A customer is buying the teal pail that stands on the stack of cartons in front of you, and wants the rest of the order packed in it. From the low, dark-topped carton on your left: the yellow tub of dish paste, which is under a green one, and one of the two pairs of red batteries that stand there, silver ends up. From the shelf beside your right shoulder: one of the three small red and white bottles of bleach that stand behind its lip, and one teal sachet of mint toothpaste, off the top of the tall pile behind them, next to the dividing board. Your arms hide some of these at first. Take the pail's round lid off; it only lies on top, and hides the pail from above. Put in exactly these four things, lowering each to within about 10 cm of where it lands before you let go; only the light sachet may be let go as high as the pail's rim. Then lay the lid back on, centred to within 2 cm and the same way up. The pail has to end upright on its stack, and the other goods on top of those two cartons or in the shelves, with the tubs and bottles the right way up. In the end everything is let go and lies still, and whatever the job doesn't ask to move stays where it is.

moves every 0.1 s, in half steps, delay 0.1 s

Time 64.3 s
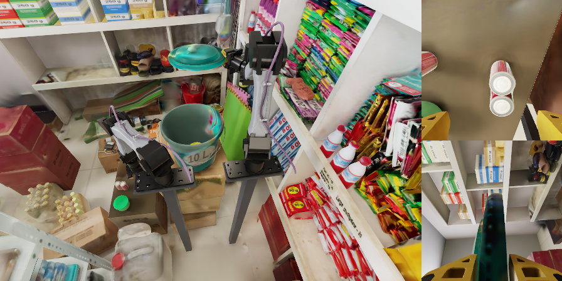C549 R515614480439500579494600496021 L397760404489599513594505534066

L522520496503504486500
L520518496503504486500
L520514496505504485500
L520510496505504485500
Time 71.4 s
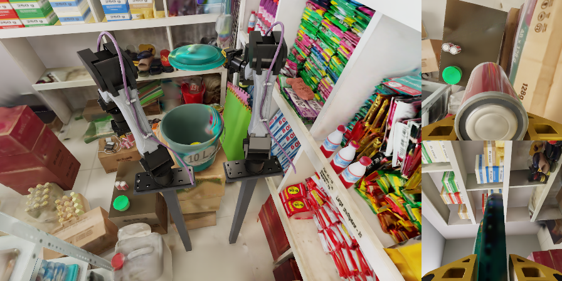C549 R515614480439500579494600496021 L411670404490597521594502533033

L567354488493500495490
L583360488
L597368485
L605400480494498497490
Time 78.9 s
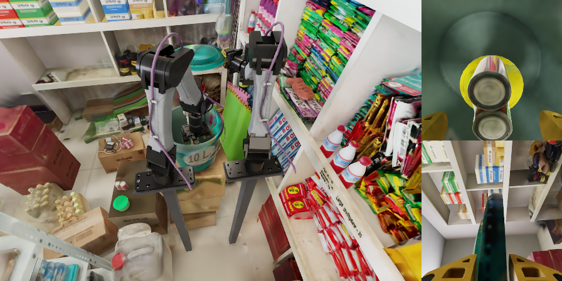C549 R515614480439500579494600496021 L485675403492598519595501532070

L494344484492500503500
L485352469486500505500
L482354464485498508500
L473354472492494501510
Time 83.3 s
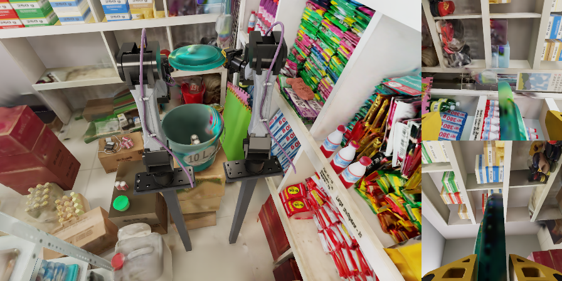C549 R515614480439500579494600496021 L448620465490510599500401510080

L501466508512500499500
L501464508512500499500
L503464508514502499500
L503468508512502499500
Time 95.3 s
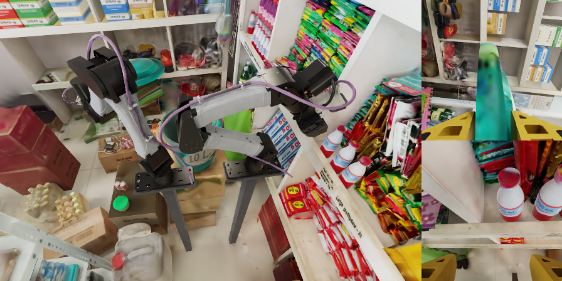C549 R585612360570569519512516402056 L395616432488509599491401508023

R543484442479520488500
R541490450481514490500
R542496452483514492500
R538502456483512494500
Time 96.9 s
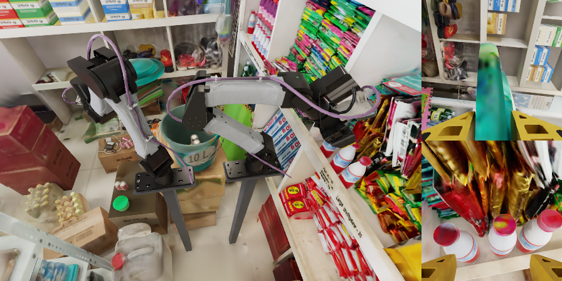C549 R600611349579562501498504400055 L395616432488509599491401508023

R495522490495502507500
R495522492497502506500
R495520494497500506500
R498512496
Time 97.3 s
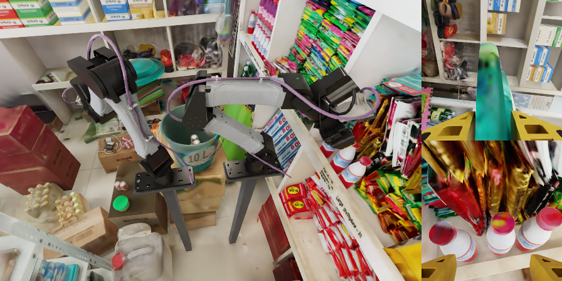C549 R599613348578562500497503400055 L395616432488509599491401508023

R498506496
R498504496
R498504498
hold
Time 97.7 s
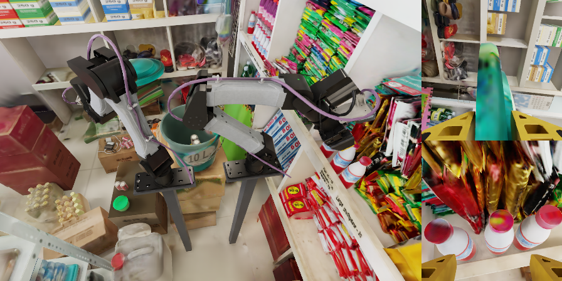C549 R599614348577563499497502400055 L395616432488509599491401508023

hold
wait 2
R512510495500502502491
R527520489500504502491
R539530486500506500495
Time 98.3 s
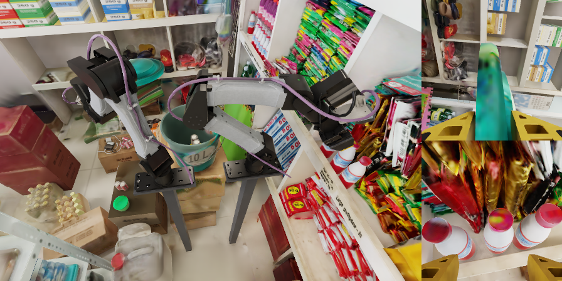C549 R600615347576564499497502400049 L395616432488509599491401508023

R543528488
R537510492499504492500
R535498493499502490500
R534496495499502490500
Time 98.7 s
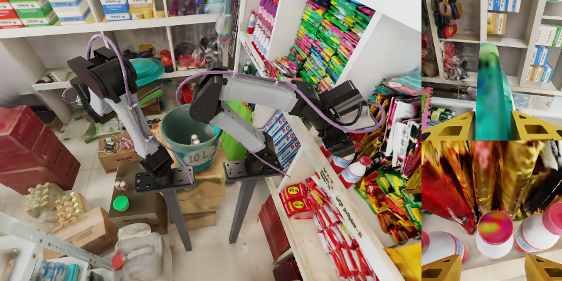C549 R604622346573568498495502400047 L395616432488509599491401508023

R530500495501502492500
R524500498501502492500
R522498498501502492500
R520500498501500494500
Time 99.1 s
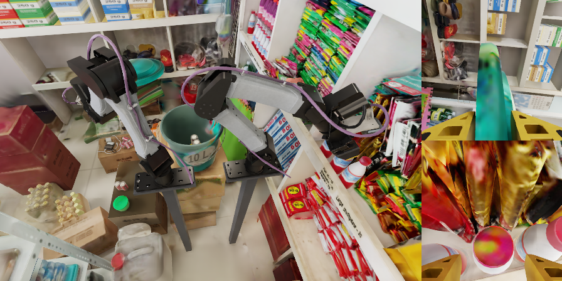C549 R607623345574567497494502400047 L395616432488509599491401508023

R522502498
R522504498
R518500500
R512496503
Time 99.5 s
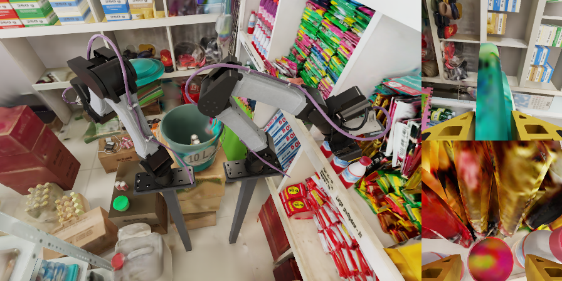C549 R610625345574567497494502400047 L395616432488509599491401508023

R508494503
R506494501
R506496503
R506496503500500496460
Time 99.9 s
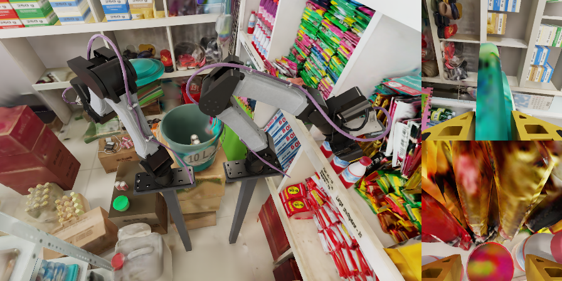C549 R610625345575566497494502400047 L395616432488509599491401508023

R506496501500500496460
R502498502500500498473
R502498500500500498473
R502498502500500500473
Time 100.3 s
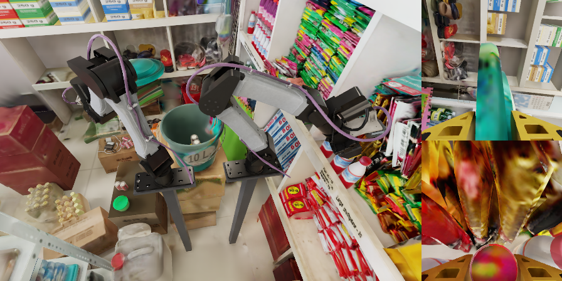C549 R611625345576565497494502400028 L395616432488509599491401508023

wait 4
R498470498
R496444498
R494414499
R496388500
R466392503
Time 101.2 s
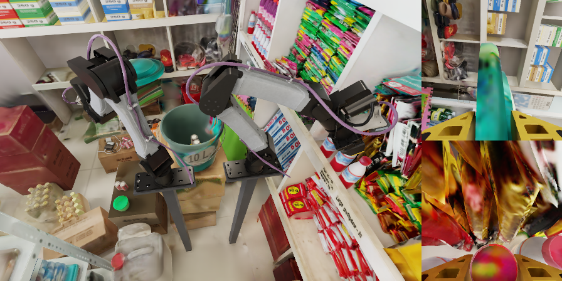C549 R611618345575566497494502400027 L395616432488509599491401508023

R434408504
R405446513500496504490
R394466522500492504490
R394484530500490504490
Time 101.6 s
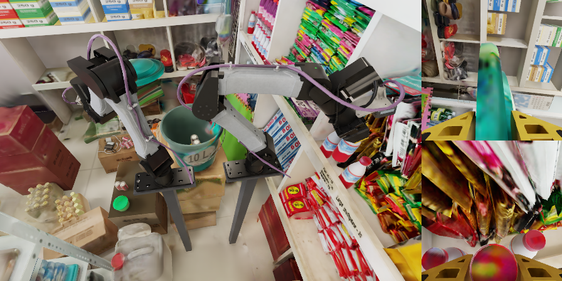C549 R602606346577564497494502400027 L395616432488509599491401508023

R422492528503490506490
R436496542503482508490
R443498556503474508490
R450494563503470506490
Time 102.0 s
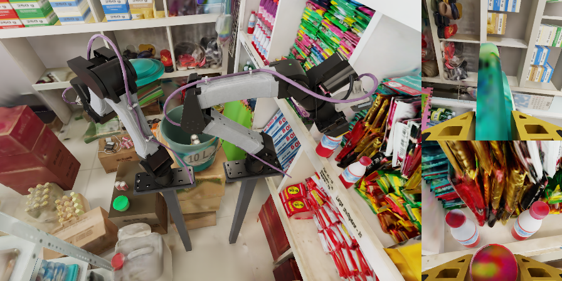C549 R592605351575566503503501400027 L395616432488509599491401508023

R448490563504468504490
R443486560504468504490
R454484545504476502490
R452482547506472501490
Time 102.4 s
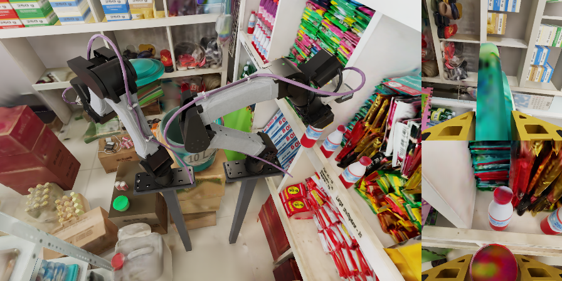C549 R585608363570569520525502403027 L395616432488509599491401508023

R451484551506470503490
R460482540506476501490
R456482542506472501490
R454482543506472501490
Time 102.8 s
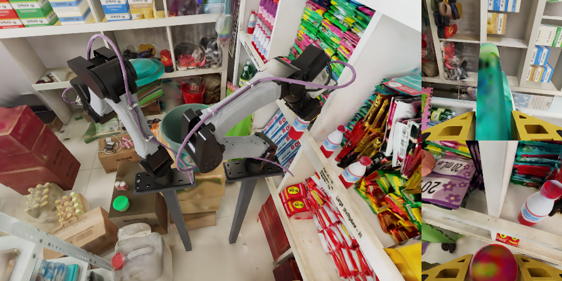C549 R579609371562571533543504410027 L395616432488509599491401508023

R443482558506460501490
R438482562506458503490
R441482558506462503490
R441484558504462504490
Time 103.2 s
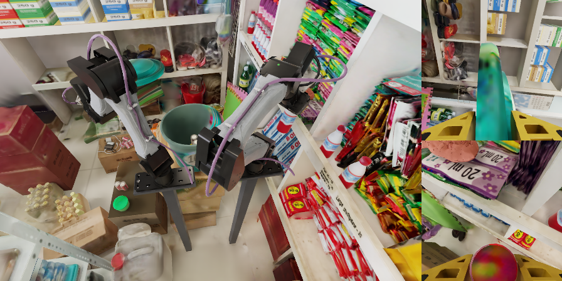C549 R570609382550572548565506424027 L395616432488509599491401508023

R461484536504478504490
R461482536504478504490
R456480542506474501490
R460478540508476501490
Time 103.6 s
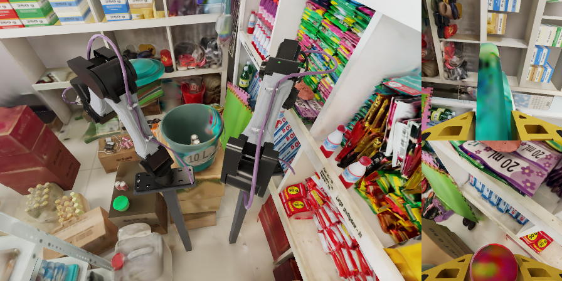C549 R561611389537575555578507438027 L395616432488509599491401508023

R454476547510474501490
R451474551512472501490
R452474547510474501490
R446474547510474503490
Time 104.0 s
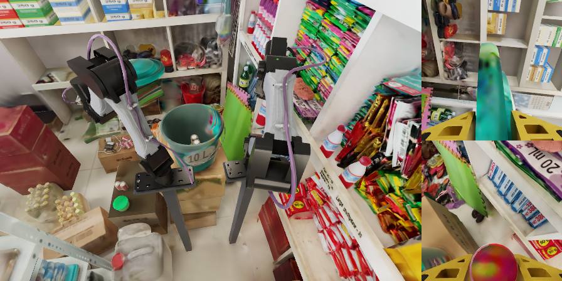C549 R553612395524576560588508454027 L395616432488509599491401508023

R440474548512472503490
R442470546512474503490
R438470546515472505490
R434470545513472505490
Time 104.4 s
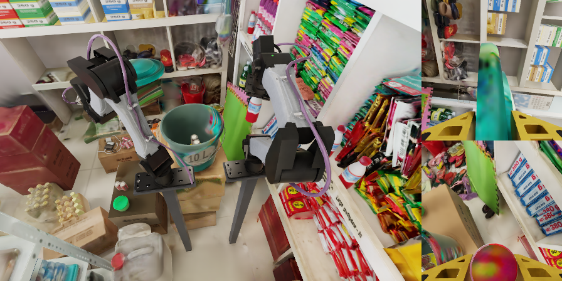C549 R543613401512577562595508471027 L395616432488509599491401508023

R434468541515472505490
R425468539513470507490
R421466540515470507490
R423466536513470509490
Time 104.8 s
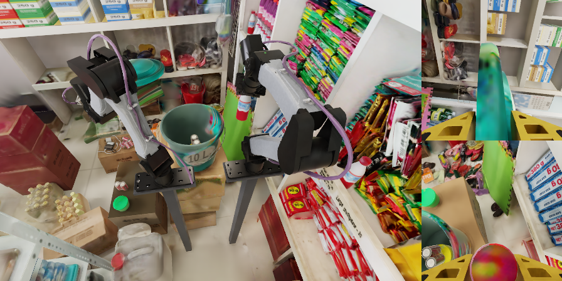C549 R533614405501578563599508488027 L395616432488509599491401508023

R417464534515470509490
R413464532513468511490
R412462529513466511490
R410462527515466511490
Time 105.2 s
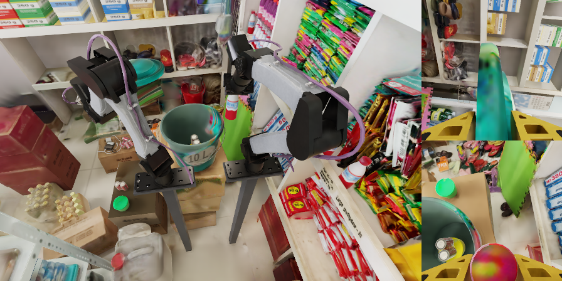C549 R521616409490579561600508505027 L395616432488509599491401508023

R404462523515462511490
R408462521513462509490
R405462519515460509490
R401460518515458511490
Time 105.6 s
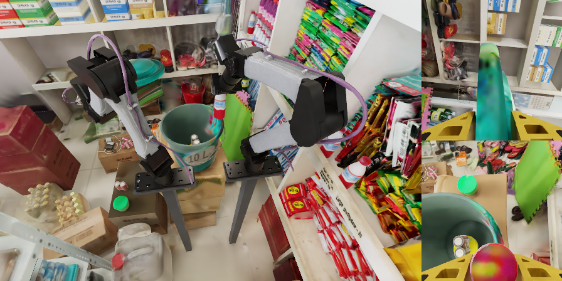C549 R508617411478578559597509523027 L395616432488509599491401508023

R407460515515460511490
R403458513515458511490
R397456514517456510490
R407454511517460510490
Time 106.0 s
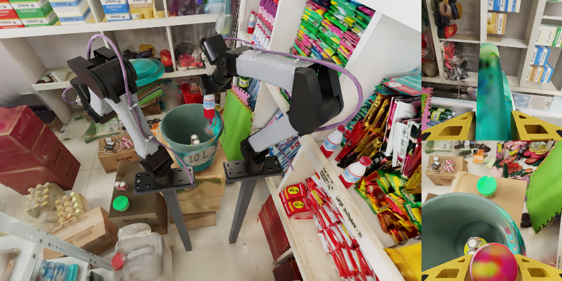C549 R498617412469577556592509539027 L395616432488509599491401508023

R403452511519456510490
R399450512521452512490
R415450512521460512490
R409454511521456512490
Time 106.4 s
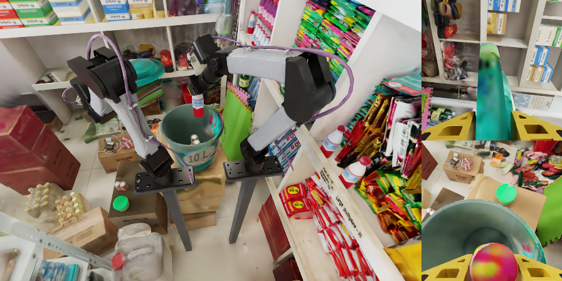C549 R486617413458575551582508556027 L395616432488509599491401508023

R403454511523452512490
R417456510521460512490
R427480509519464512490
R434502508519468512490
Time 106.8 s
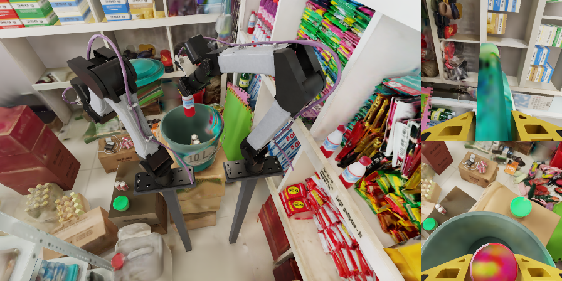C549 R476618414449572547572505570027 L395616432488509599491401508023

R434530506517468512490
R448558499511474509490
R462568498509482509490
R466562501509486511490
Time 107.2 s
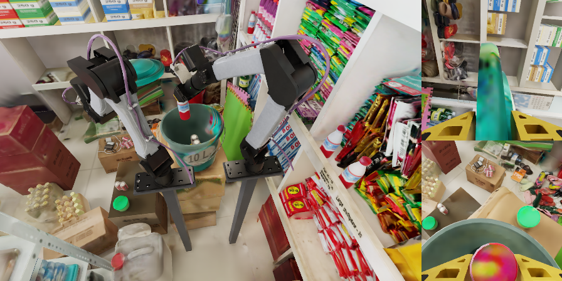C549 R471627415445570544564502577027 L395616432488509599491401508023

R468534505511488513490
R467532507511490513490
R467536507511490515490
R470556505509490513490
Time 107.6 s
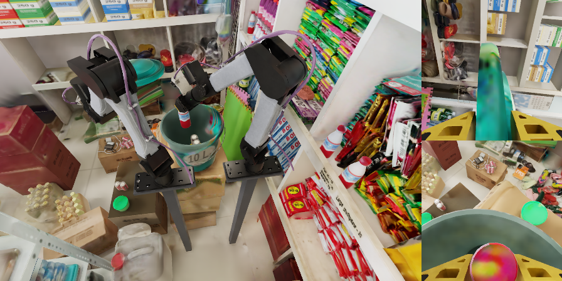C549 R470639415444570544563502578027 L395616432488509599491401508023

R476544500507492511490
R474540500507492511490
R470538505511492515490
R472544505509492513490
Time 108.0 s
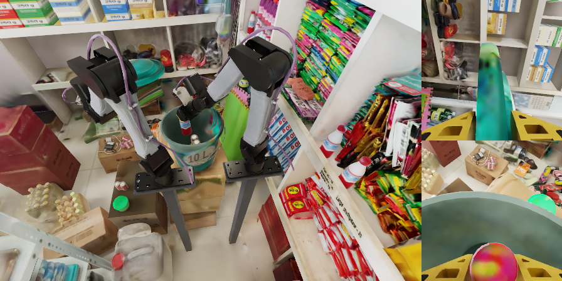C549 R470651415444570544563502578027 L395616432488509599491401508023

R480554500507492511490
R478546500509492511490
R476522504509492513490
R476516502509492513490
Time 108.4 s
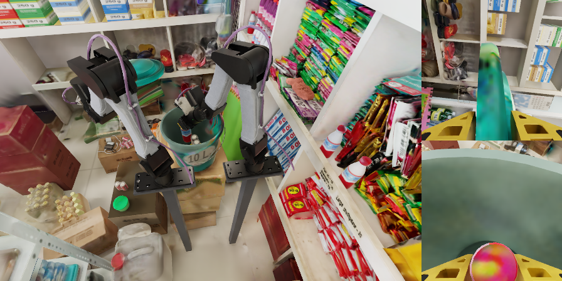C549 R470663414444571543563502578027 L395616432488509599491401508023

R478510502509492513490
R482520498507492511490
R485518493505492508490
R484510496505492510490
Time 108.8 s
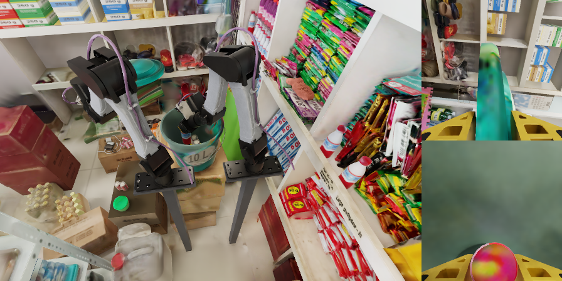C549 R470669415443569545563502578027 L395616432488509599491401508023

R482502498505492510490
R484504498505492510490
R487508493503492508490
R487510493503492506490
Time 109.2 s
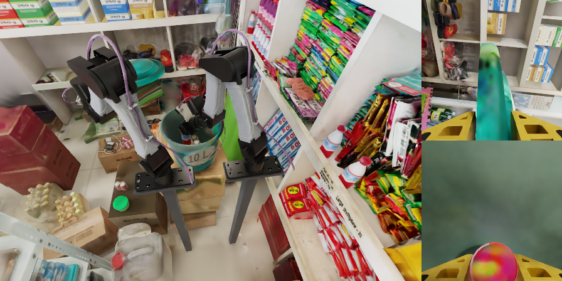C549 R470671415442567546563501578027 L395616432488509599491401508023

R489510493503492506490
R487504495503492506490
R487498495503492506490
R487494495503492506490
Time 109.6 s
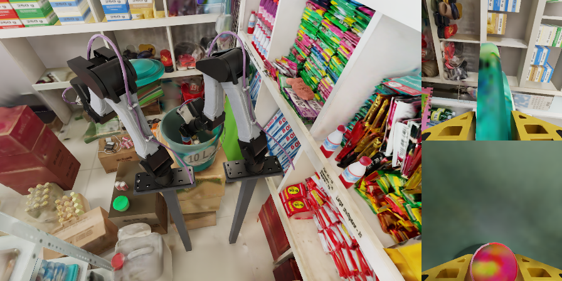C549 R470674415442567545562501578027 L395616432488509599491401508023

R487494493503492506490
R489494493501492506490
R491496493500494504490
R493498495
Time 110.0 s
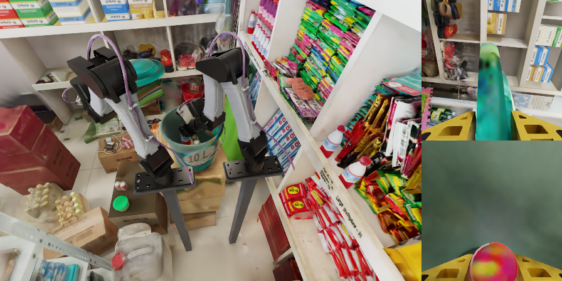C549 R469673415440566545561502579027 L395616432488509599491401508023

R496500496
hold
hold
hold
